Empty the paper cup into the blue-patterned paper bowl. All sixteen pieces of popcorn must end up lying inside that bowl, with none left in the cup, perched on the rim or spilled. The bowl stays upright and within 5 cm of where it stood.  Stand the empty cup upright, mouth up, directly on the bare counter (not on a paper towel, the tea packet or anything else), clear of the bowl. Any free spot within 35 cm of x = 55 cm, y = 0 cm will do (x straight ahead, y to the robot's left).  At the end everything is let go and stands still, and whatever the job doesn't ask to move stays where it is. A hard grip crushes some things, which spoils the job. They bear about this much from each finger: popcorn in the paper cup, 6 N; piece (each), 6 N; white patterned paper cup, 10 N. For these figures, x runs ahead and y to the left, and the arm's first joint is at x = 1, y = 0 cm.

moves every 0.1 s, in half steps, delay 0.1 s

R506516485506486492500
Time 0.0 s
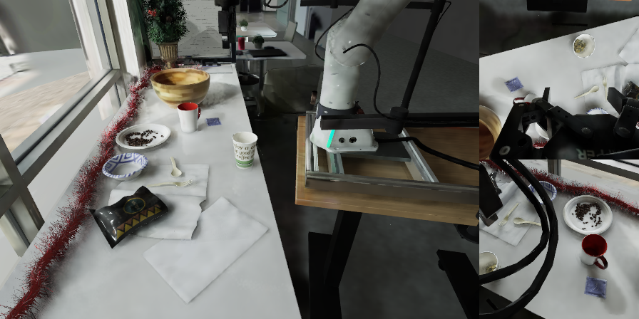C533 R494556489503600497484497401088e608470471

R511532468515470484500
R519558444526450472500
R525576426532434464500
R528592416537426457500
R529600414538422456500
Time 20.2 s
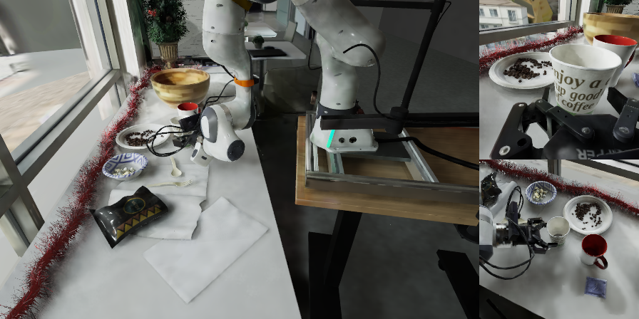C533 R446638500439525575577497564088e515504459

R543436452448502459500
R535424469443502453500
R529412481440502450500
R525404486439500452500
R520398487439498455500
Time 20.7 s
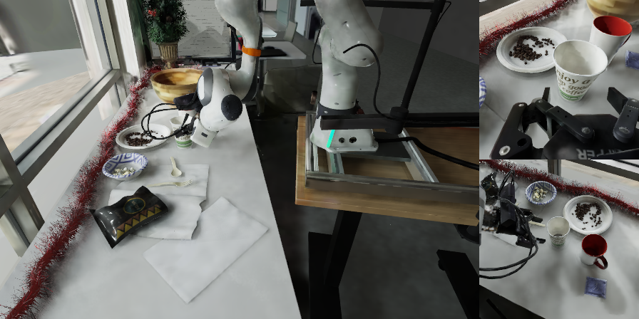C533 R452629492452560563579498562088e530485468

R514396488444496458500
R510420487459492472500
R505428486470490483500
R504436485478492489500
R504456485485492494500
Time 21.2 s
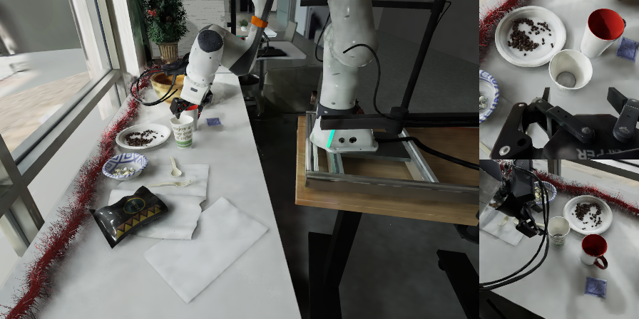C533 R454614492468584545580498560088e547473477

R500470487490492497500
R500484487493492500500
R500492487493494500500
R497494488493494500500
R494492488493494500500
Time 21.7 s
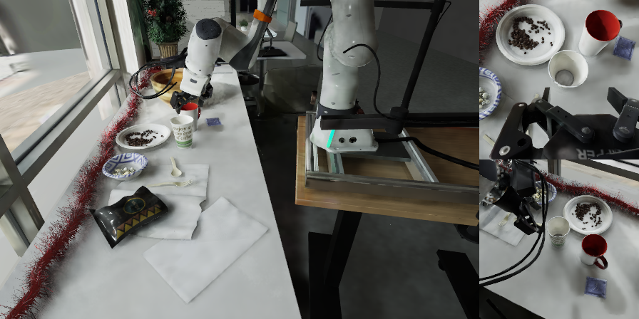C533 R455610492470586542579498561088e552471477

R494492491494494501500
R497494498
R500496500
hold
hold
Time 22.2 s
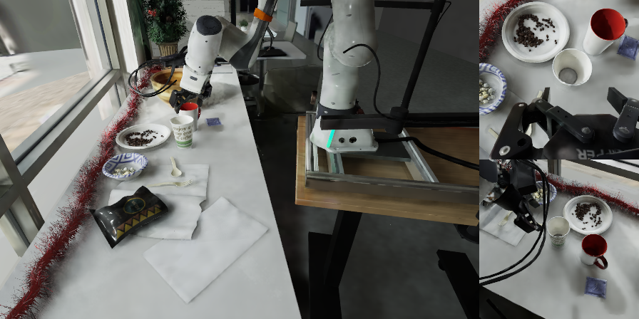C533 R454609490468587539577500563088e553471477

hold
hold
hold
hold
hold
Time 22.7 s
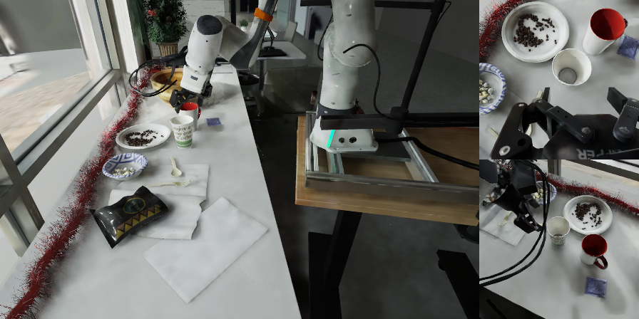C533 R454609490468587539577500563088e553471477

hold
hold
hold
hold
hold
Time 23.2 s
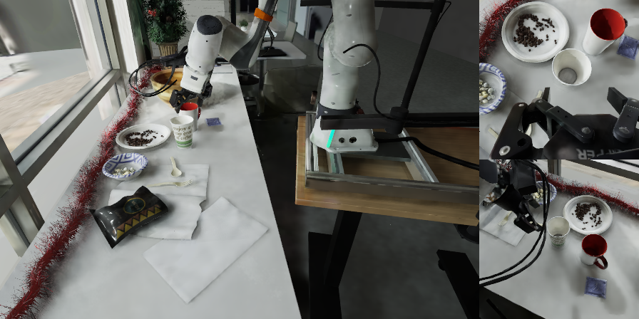C533 R454609491468587539577500563088e553471477

hold
hold
hold
hold
hold
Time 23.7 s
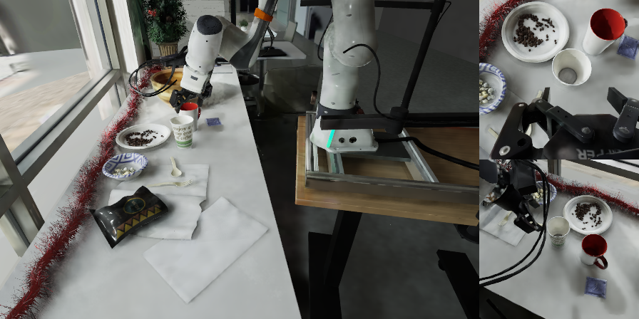C533 R454609491468587539577500563088e553471477

done
